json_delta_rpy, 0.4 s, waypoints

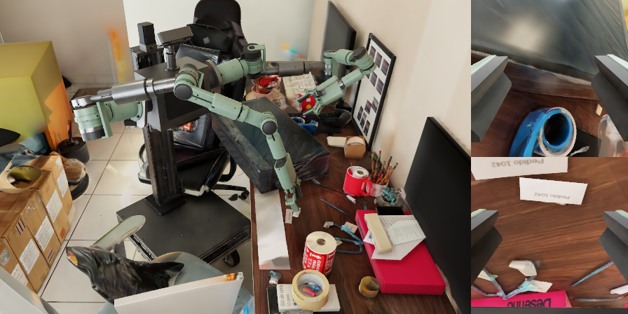R 630 61 49, 33 19 -93, -52 86 -1, 67. L 312 451 197, -63 -45 -63, -77 28 57, 56. Camera 1262 -826 986, -61 55 -56, 67 74 0

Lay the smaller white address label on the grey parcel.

{"right": {"position": {"x": 5.0, "y": 4.1, "z": -38.8}, "rotation": {"roll": -0.1, "pitch": 0.8, "yaw": 0.0}, "grip": 0.91}, "left": {"position": {"x": -0.4, "y": 0.3, "z": -3.8}, "rotation": {"roll": 0.5, "pitch": 0.0, "yaw": -0.1}, "grip": 0.73}}
